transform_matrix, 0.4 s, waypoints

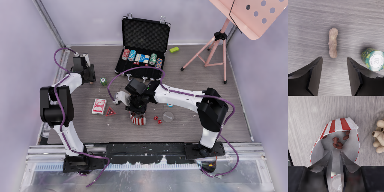R 217 21 102, 7 43 -90, 99 -16 0, 14. L 481 289 60, 65 3 -76, 5 -100 0, 44. Camera -154 18 955, 47 -4 -88, -10 -99 0
right matrix: 0.146 0.987 0.068 0.217 0.887 -0.161 0.433 0.021 0.438 -0.003 -0.899 0.102; gripper: 0.014
left matrix: 0.756 0.045 0.653 0.481 0.033 -0.999 0.032 0.289 0.654 -0.003 -0.757 0.060; gripper: 0.044

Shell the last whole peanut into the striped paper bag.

right matrix: 0.144 0.987 0.076 0.217 0.847 -0.162 0.506 0.017 0.511 -0.008 -0.859 0.163
left matrix: 0.756 0.045 0.653 0.480 0.033 -0.999 0.032 0.289 0.654 -0.003 -0.757 0.060
